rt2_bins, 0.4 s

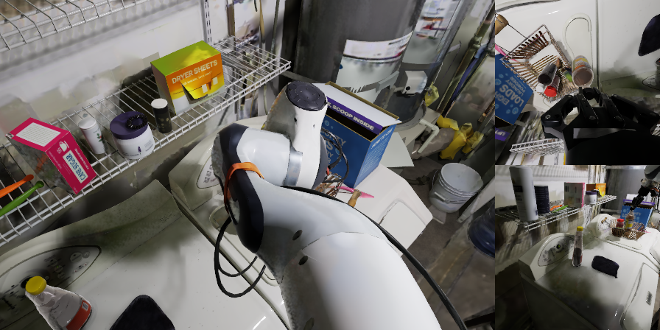R 483 -368 288, 31 -5 -95, 23 97 3, 31. Camera 138 -9 908, 48 -45 -75, -68 -73 0

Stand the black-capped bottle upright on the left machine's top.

0 142 163 123 129 128 120 254
